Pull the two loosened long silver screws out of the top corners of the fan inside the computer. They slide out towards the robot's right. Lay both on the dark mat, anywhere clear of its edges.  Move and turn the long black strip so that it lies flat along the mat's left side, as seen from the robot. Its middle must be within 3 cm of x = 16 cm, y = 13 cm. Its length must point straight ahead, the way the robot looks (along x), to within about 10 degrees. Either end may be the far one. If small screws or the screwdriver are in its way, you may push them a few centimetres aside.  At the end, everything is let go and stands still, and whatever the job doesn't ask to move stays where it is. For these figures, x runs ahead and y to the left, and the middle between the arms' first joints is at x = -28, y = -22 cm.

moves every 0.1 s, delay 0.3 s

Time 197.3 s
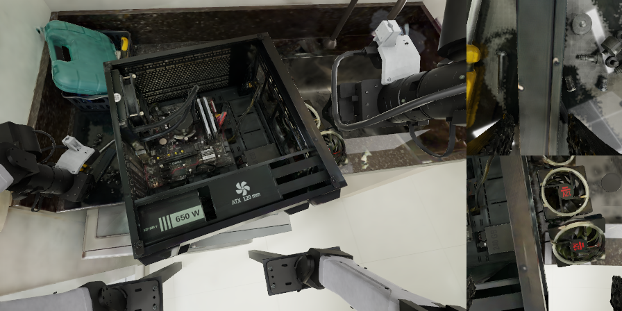C567 R558586304491589544599503516094 L414657283506599515595499468039

L499502499500502501495
L500502499499502500495
L500501499499501500490
L500501499499501500490
L499500500500501501490
L499499500500501501490
L499499500500501501495
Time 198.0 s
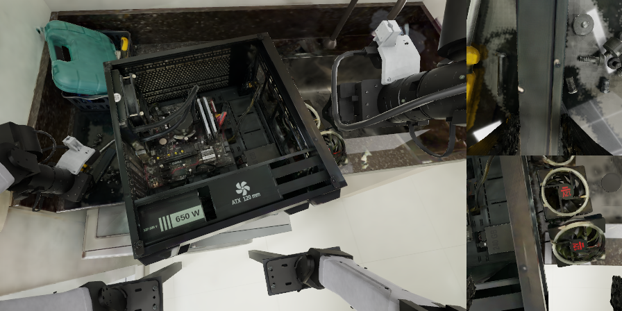C567 R558586304491589544599503516094 L414657283506599515595499468030

L499499499500501501495
L500490500500501501495
L500481501500500500505
L499471502
L499460503
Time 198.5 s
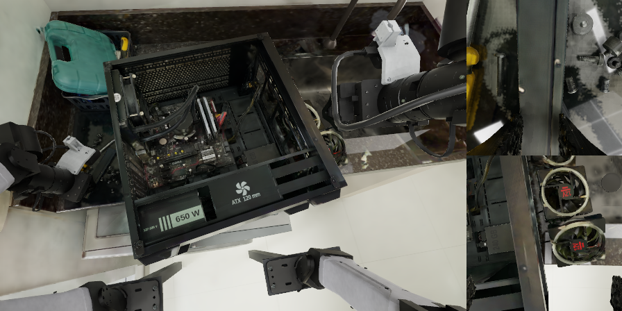C567 R558586304491589544599503516094 L414657283506599515594499467028

L500465503
L501474500
L503484497
L502488497
L501488500
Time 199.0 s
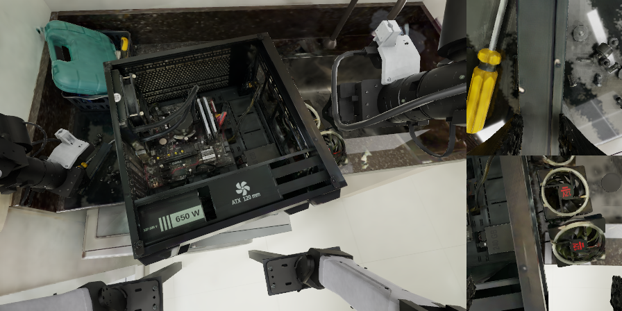C567 R558586304491589544599503516094 L413651284506599515594499467028

L501488501
L500488502
L499490502
L500495501
hold
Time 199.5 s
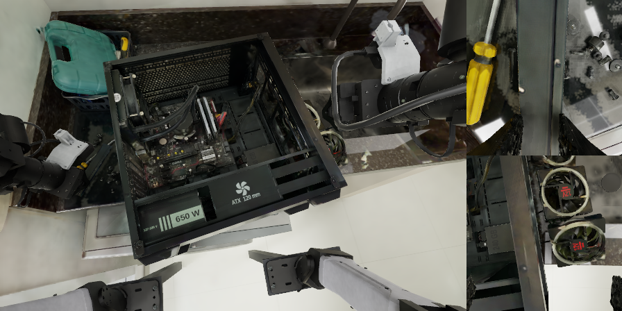C567 R558586304491589544599503516094 L413649283507599514594498467028

hold
hold
hold
L498501507500497500500
L497500514500494501500
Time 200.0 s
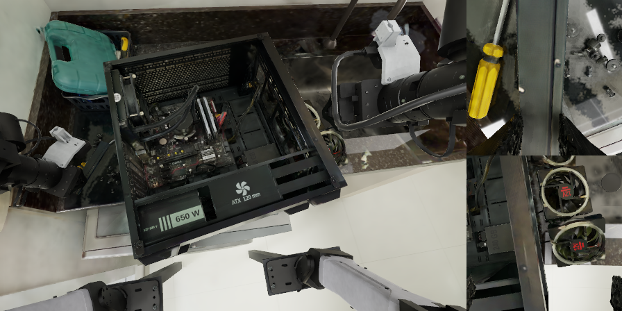C567 R558586304491589544599503516094 L413647284506599515594499467028

L494499525500489501500
L492502532499485501500
L489509536497482500500
L488512534497482500500
L490513525497485501500
L491513520497488501500
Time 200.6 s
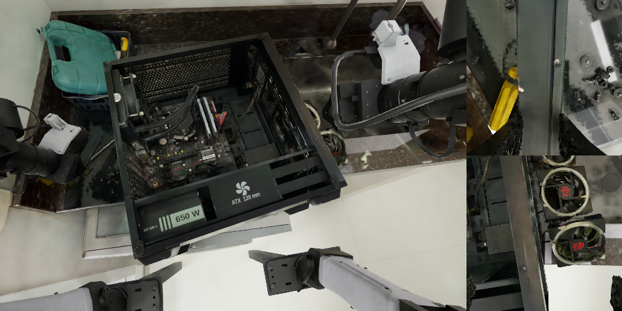C567 R558586304491589544599503516094 L411644292504598518597501476028

L491513519497490501500
L490514520498491501500
L492515517497492501500
L495514511497494501500
L495513511497496502500
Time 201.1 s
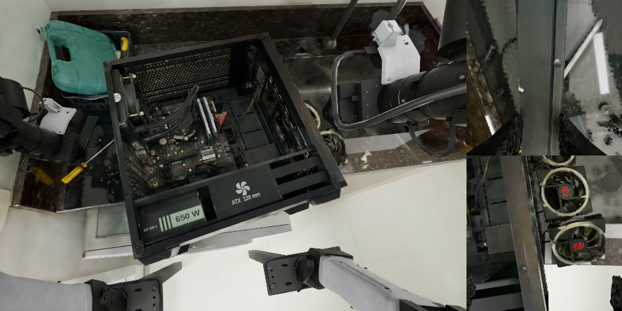C567 R558586304491589544599503516094 L408646302501598518600500491028

L495512509498496502500
L495513510498496502500
L495514509497496501500
L494514511498497501500
L495514509498497501500
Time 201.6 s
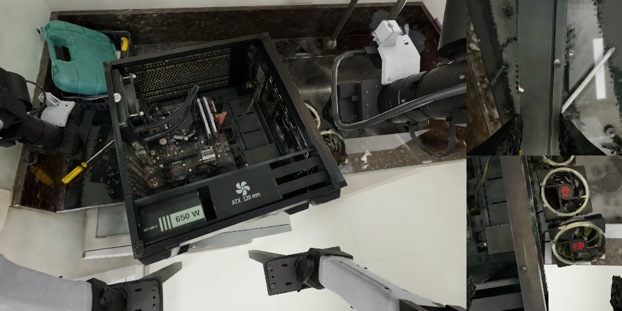C567 R558586304491589544599503516094 L406647306500598518600500498028

L497513505497498502500
L498512503497499502500
L498511503498499502500
L498512502
L498512502
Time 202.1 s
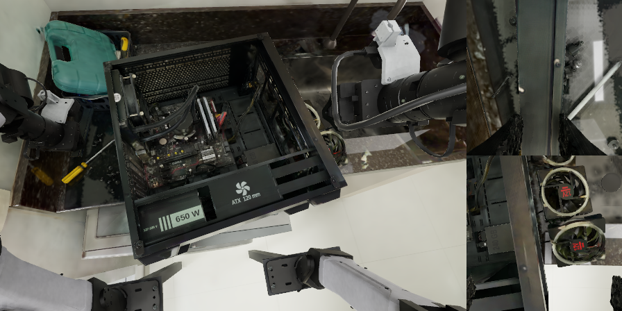C567 R558586304491589544599503516094 L405648309500598518600500501028

L498511502
L498507502
L498502502
L498499503
L499499503
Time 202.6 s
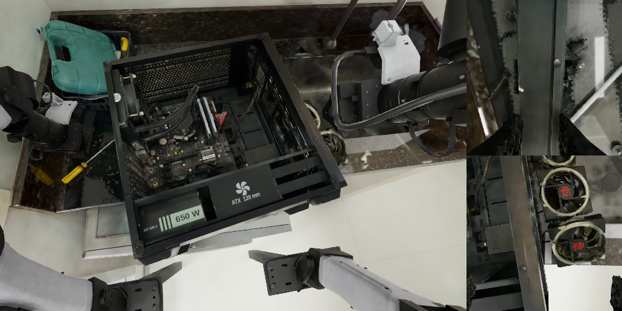C567 R558586304491589544599503516094 L405651308500599515600500501028

L499499503
L500499502
hold
hold
hold
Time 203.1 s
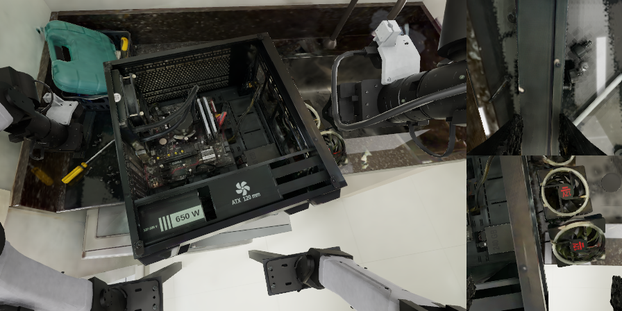C567 R558586304491589544599503516094 L405651309499599515600501501028

hold
L499505500
L498509501500501500500
L498510500
L498513498
L499515497
L500517496
L500518494497501499500
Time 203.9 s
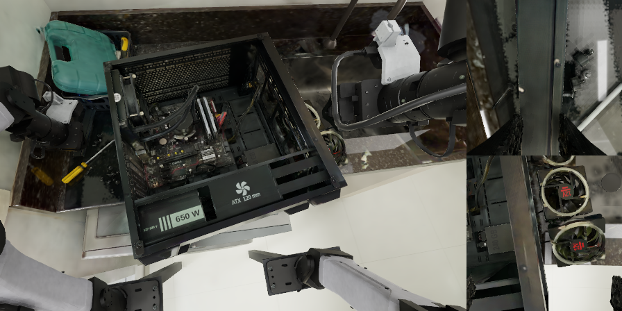C567 R558586304491589544599503516094 L404651310498599517600502501028

L501519492497501499500
L501519492497501499500
L502516491497501499500
L501513492497501499500
L501511492497501499500
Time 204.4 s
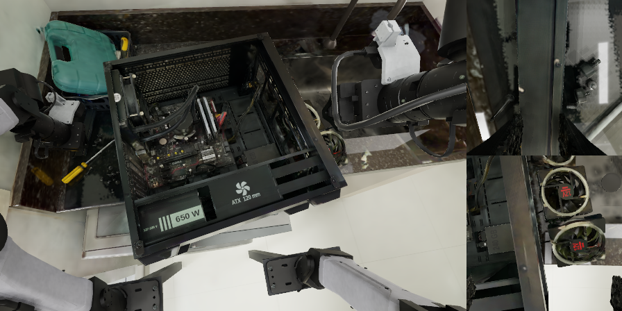C567 R558586304491589544599503516094 L404654311497598518600502501028

L501510492497501499500
L502510491497501499500
L502510491497501499500
L501509492497501499500
L500506495
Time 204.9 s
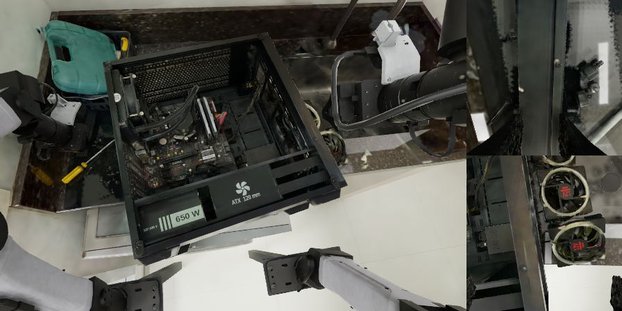C567 R558586304491589544599503516094 L404655311497598518600502501028

L500503498
L500501498
L501502498
L500501498
L501501498
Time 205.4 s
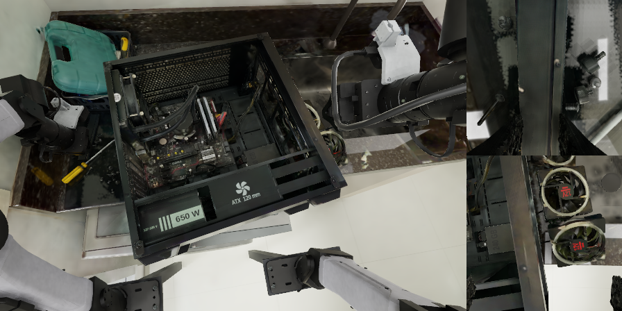C567 R558586304491589544599503516094 L404657310498599516600502501028

L501501498
L501502498
L501501498
L501501498
L500501498499498499500
L499501498499495499500
L499501498499493499500
L498500498499490499500
L497500498499488498500
L497500498499487498500
L497500498499487498500
L496500499500487498500
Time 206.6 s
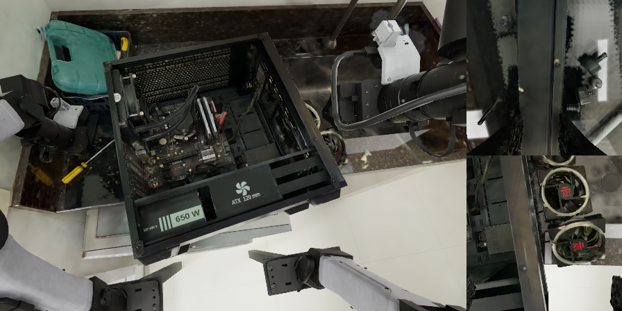C567 R558586304491589544599503516094 L404657310498599516600502503028

L496500499500490499500
L497500499500492499500
L497500498499494499500
L497500498499495499500
L497500498499495499500
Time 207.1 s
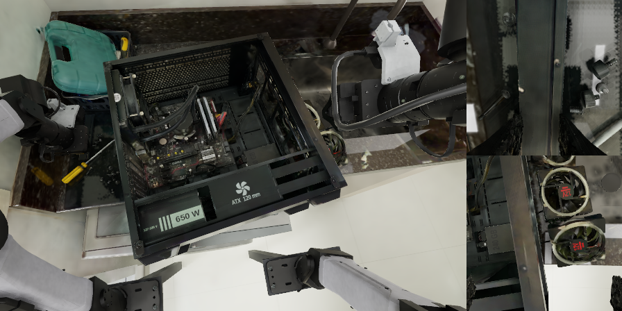C567 R558586304491589544599503516094 L404657310497599516599501512028

L497499499500496499500
L498499500
L498499500
hold
hold
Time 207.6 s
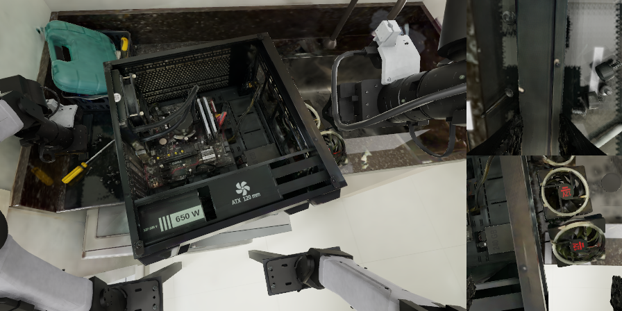C567 R558586304491589544599503516094 L403657310497599516599500516028

hold
hold
L500499501500501500514
L500499501500501500509
hold
hold
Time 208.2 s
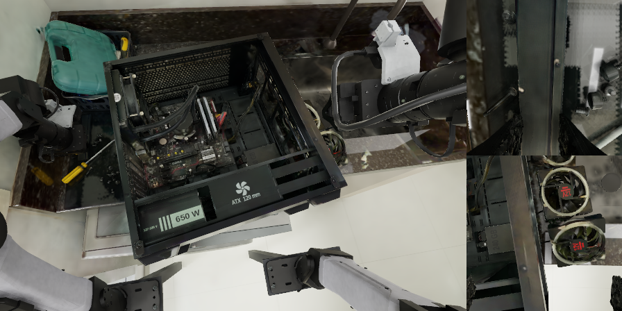C567 R558586304491589544599503516094 L403657309497599516598500517030

hold
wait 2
L501486501
L502474500
L506452500500503503500
L509433499501505505500
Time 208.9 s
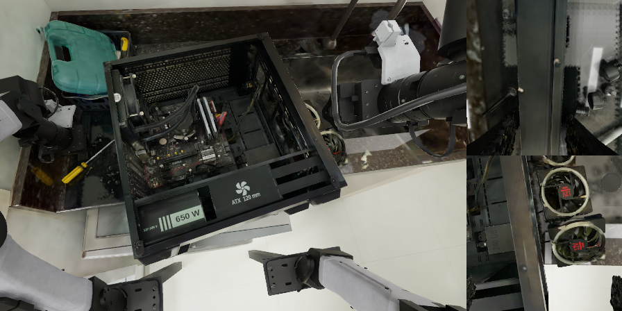C567 R558586304491589544599503516094 L403657309498599515598499518037

L514418497502510509500
L514431497503509508500
L518431494502512510500
L519432491500514511500
L521423491500517513500
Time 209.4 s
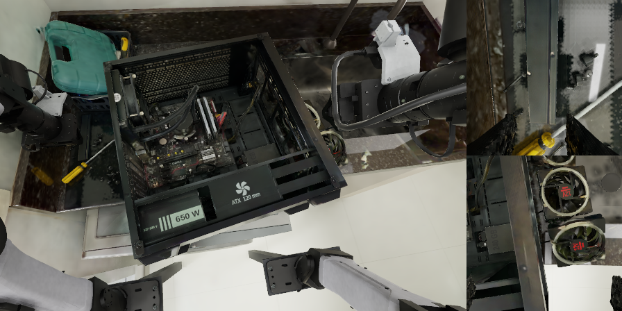C567 R558586304491589544599503516094 L404643310495599514599503514037

L526415492501520515495
L528414489502521517495
L532427485500521518490
L535441483498522518490
L537457483497522519490
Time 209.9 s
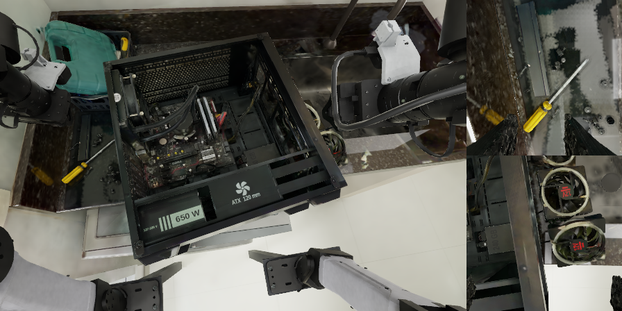C567 R558586304491589544599503516094 L411619313485597517599516496034

L537466485498521519494
L537473487499521519500
L536475490501521519500
L536477491502521519500
L536480491502521519500
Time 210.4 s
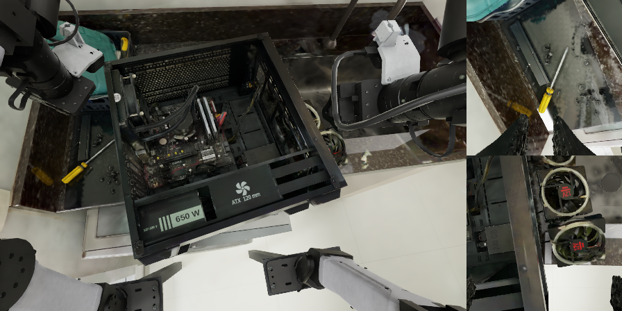C567 R558586304491589544599503516094 L427604311472594519588533466019

L535482490501520520500
L534483491501520520500
L534483492501520519500
L533485493500520519500
L520488495501514515500
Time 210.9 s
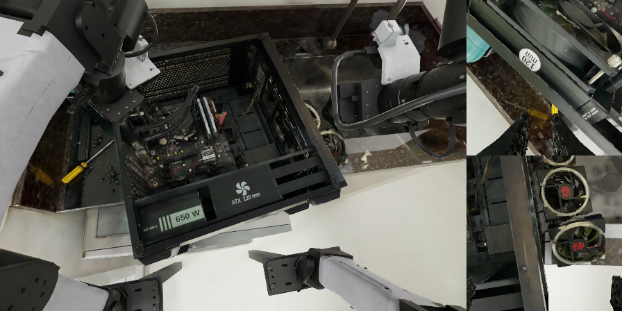C567 R558586304491589544599503516094 L446601311460587527566548442019

L514498499499511514500
L510504503498510512500
L511509504497510512500
L512509503498509510500
L510509503499507508500
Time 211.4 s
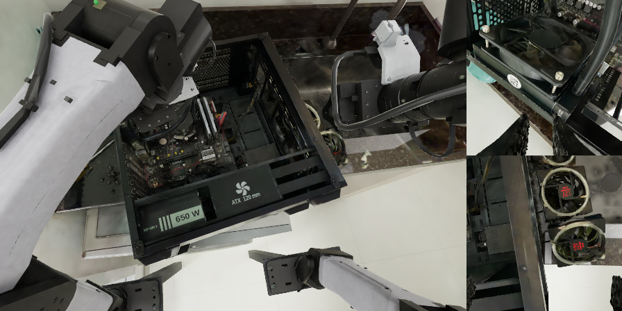C567 R558586304491589544599503516094 L458599310453581536543557430019

L505508504500505506500
L503508505500504505500
L503507505501504504500
L504507505501504504500
L504507505501504504500
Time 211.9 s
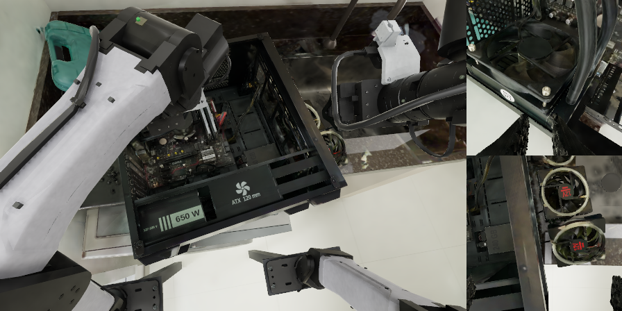C567 R558586304491589544599503516094 L461604311449579534532555423019

L505507505501504504500
L504505504502503503500
L504502503502503503500
L503500502503502502500
L503499502503502502500
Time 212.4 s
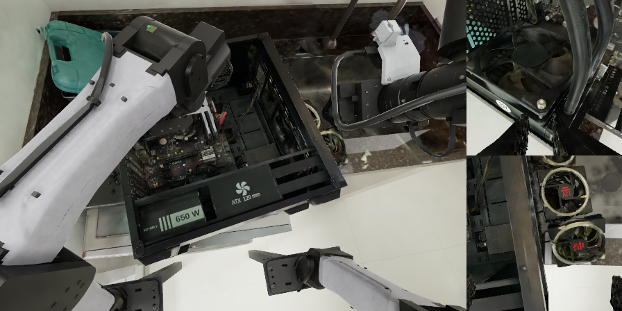C567 R558586304491589544599503516094 L462607312448578534529554421019

L503499502503502502500
L503499501503502502500
L502498501502502502500
L501497501
L499495501
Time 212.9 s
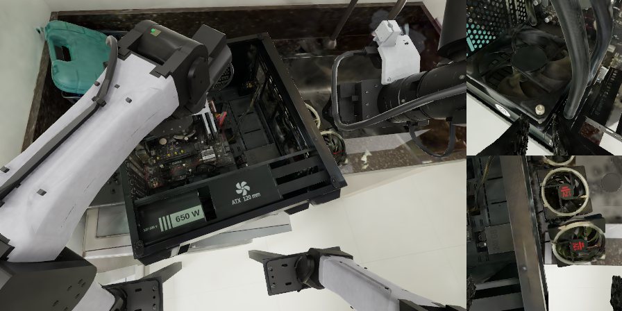C567 R558586304491589544599503516094 L462608312447578534528554421019

L499496500
L500496499
L500497499
L500497498
L500497499
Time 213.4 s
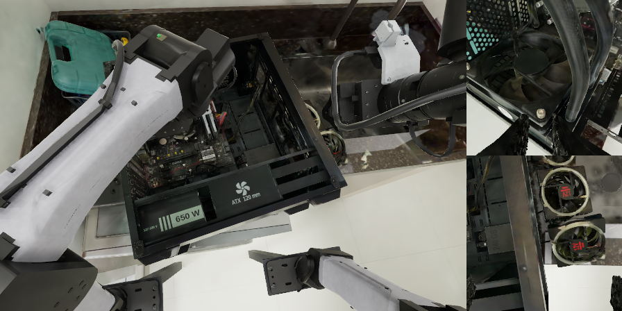C567 R558586304491589544599503516094 L463608313446576536525555421019

L500497499
L500497499
L500497499
L500497500
L500497500
L500498500
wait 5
L496505501
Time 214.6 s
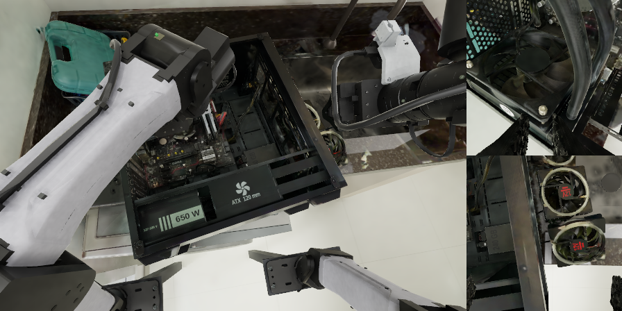C567 R558586304491589544599503516094 L462608312447576537526556421019

L493508502
L490511503
L492509504
L491507505
L491507505
L491508504
L490508503
L491508504
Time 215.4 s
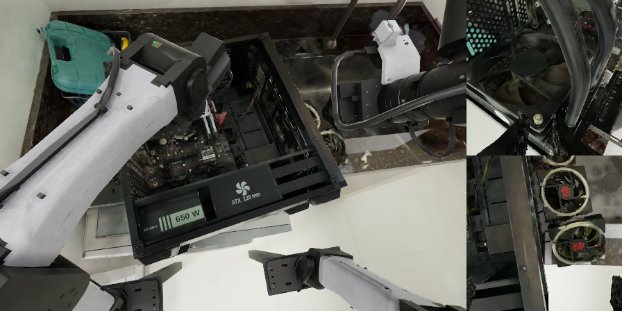C567 R558586304491589544599503516094 L461611313447576537525556421019

L493506503
L495504503
L496503502
L496503501
L496503500
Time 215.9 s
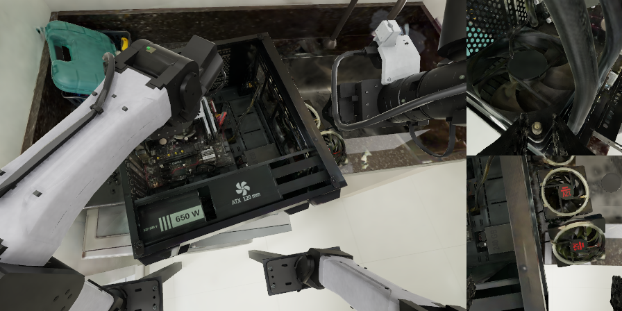C567 R558586304491589544599503516094 L459613314446576537524556421019

L495503500
L496502500
L498501500
hold
hold
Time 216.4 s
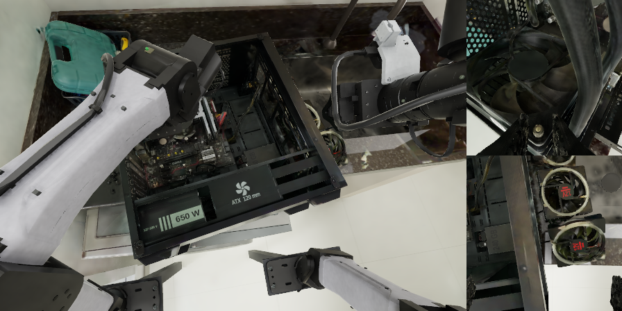C567 R558586304491589544599503516094 L458613314446576537525556421019

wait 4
L501501500500500499495
L501501500500500500495
L500500500500500500493
L500500500500500500494
L500500500500500500495
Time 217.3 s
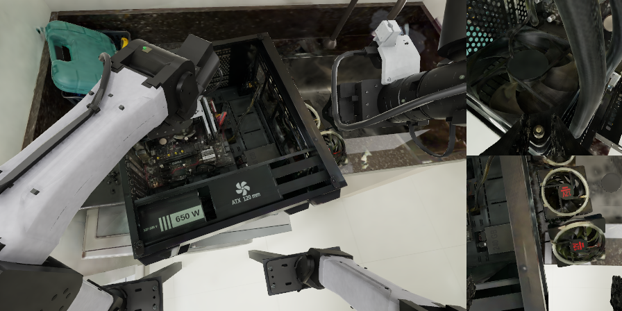C567 R558586304491589544599503516094 L458613314447576537525556421016

L500500500500500500495
L500501499500500500495
L500501499500500500495
L500501499500500500495
L500501499499500500495
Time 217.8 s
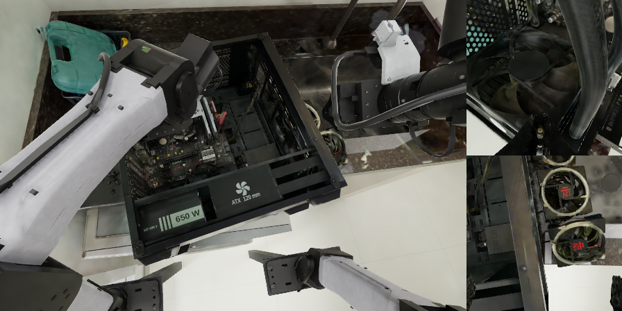C567 R558586304491589544599503516094 L458613314447576537525556421006

L508501502500501499506
L515501504500502498500
L522501508501502496500
L529501512502503495500
L528501512502503495500
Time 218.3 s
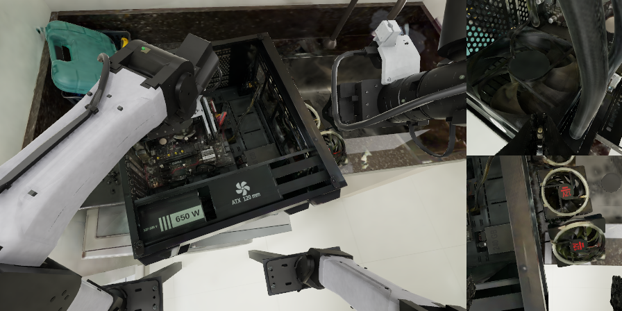C567 R558586304491589544599503516094 L458613314447576537526556421006

L532500513503504494500
L536500516504504493500
L540499517505505492500
L535500515504504493500
L520502513503501496500
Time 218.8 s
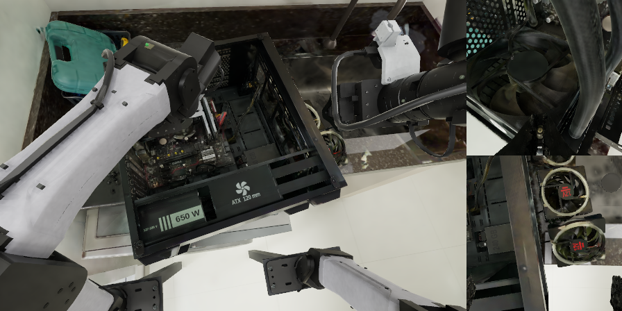C567 R558586304491589544599503516094 L459613315447577536525554420006

L514504513502499497500
L514506513
L515507512501500497500
L516506511
L515506509
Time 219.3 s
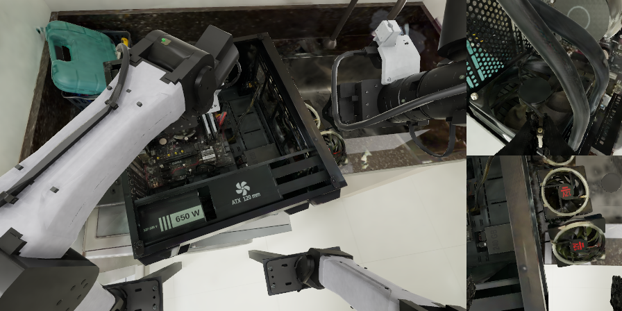C567 R558586304491589544599503516094 L468611318454579542524556421006

L514506509
L511507507
L509508506
L508507505
L508507505
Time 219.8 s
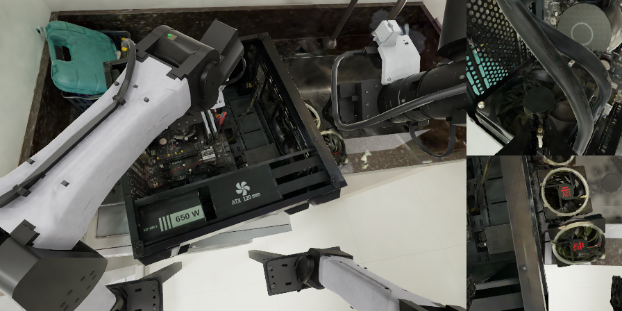C567 R558586304491589544599503516094 L471611320456579543525556421006

L508507505
L507507504
L504504502
hold
hold
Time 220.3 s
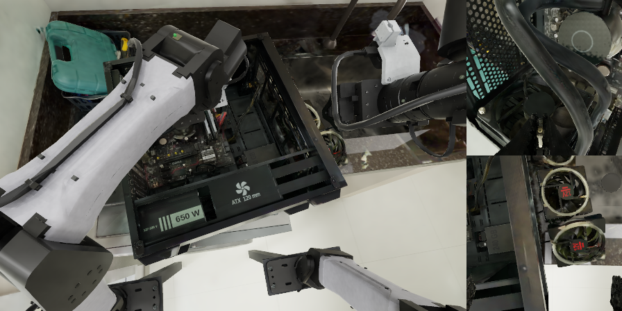C567 R558586304491589544599503516094 L472612321457579543525556421006

hold
hold
hold
L494490496499500499500
L488478493499499498500
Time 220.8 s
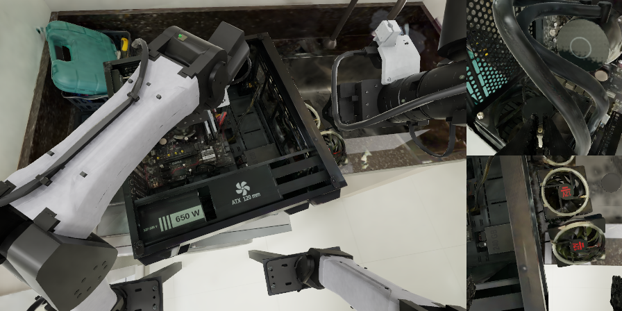C567 R558586304491589544599503516094 L473613321457579543526557422006

L476463486498499496500
L464452478497499496500
L453458471495498496500
L450464467495499496500
L453475465494501497500
L467488472494502498500
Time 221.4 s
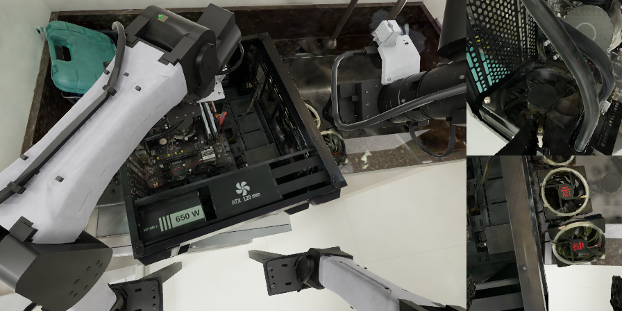C567 R558586304491589544599503516094 L468606319459582540530554421006

L469497473492503499500
L467501474492503499500
L460501470491502498500
L467496475495502498500
L469494475495503498500
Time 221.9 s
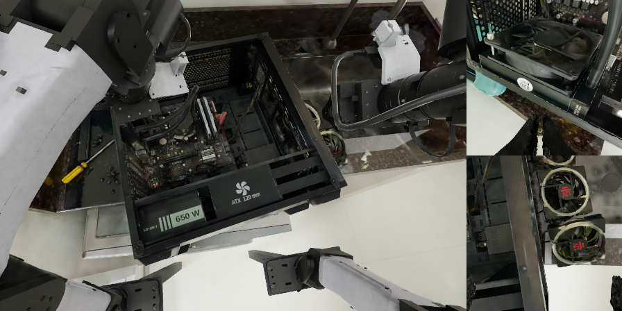C567 R558586304491589544599503516094 L454598311461585535535549420006

L468497473494503498500
L463500469493503497500
L469499473494503498500
L471499473494504497500
L471501473494504497500
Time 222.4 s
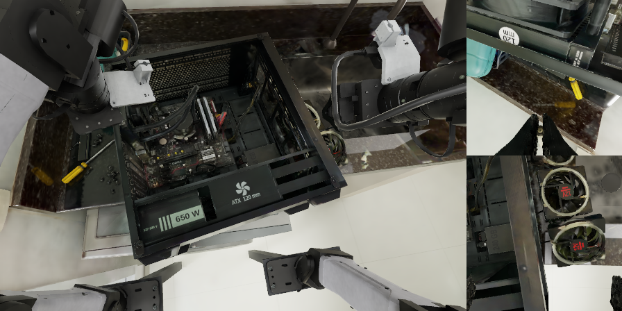C567 R558586304491589544599503516094 L440598304463588528538542418006

L465505469492503496500
L472503474494503497500
L477509475493504497500
L479518475491505496500
L475525473490504495500
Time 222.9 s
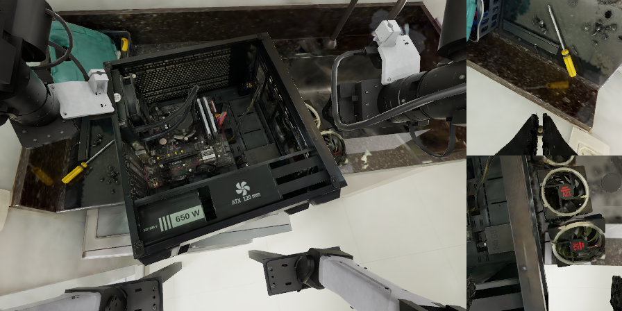C567 R558586304491589544599503516094 L425598295465591521542535417006

L479517479494503496500
L487522486495504496500
L493528491496504495500
L493537491495503494500
L493529494497502496500
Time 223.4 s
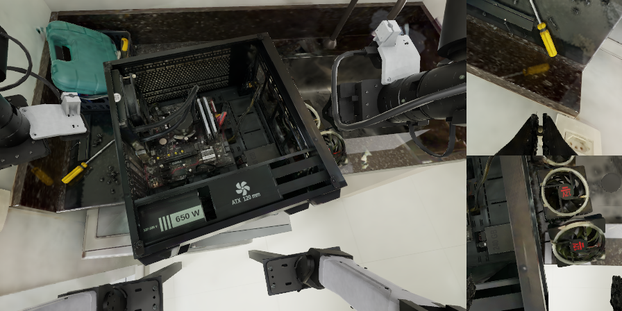C567 R558586304491589544599503516094 L415606286469595507545521413006

L496531498498502496500
L500537501497502496500
L501547500495501495500
L500539501496500495500
L500539502496500495500
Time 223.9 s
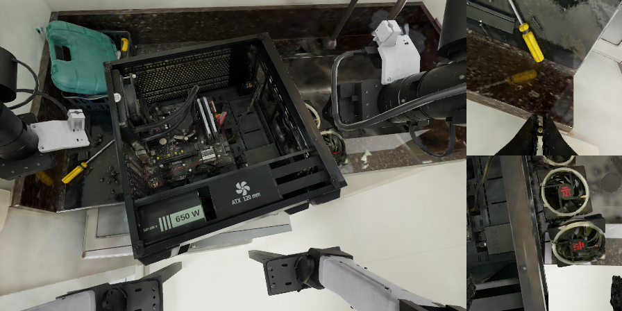C567 R558586304491589544599503516094 L413617284473596501546514412006

L500540502497500495500
L501548499495499495500
L501540497496499496500
L500539499498499497500
L500536499500499497500
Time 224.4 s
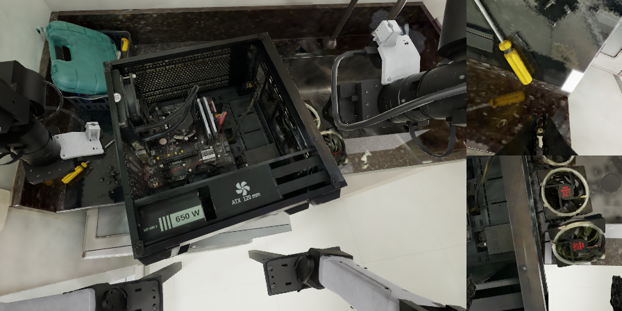C567 R558586304491589544599503516094 L413631284477597493546505412006

L500537498499499497500
L500535497499499497500
L500528498
L500524497
L500520496
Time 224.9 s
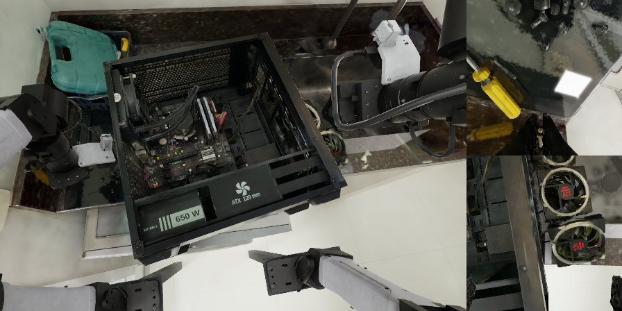C567 R558586304491589544599503516094 L413645284479597489547500412006

L501519495
L501518494
L501518494
L501517493499500497500
L501517492499500497500
